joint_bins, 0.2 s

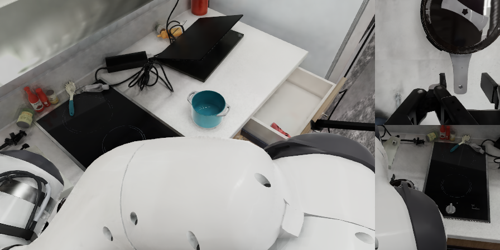R joints 18 22 6 -99 -5 121 -62, 606 257 118, 3 -2 -100, -100 2 -3, 50. Camera 232 193 767, 39 -46 -80, -76 -65 0

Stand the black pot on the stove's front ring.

128 128 129 128 128 128 127 144
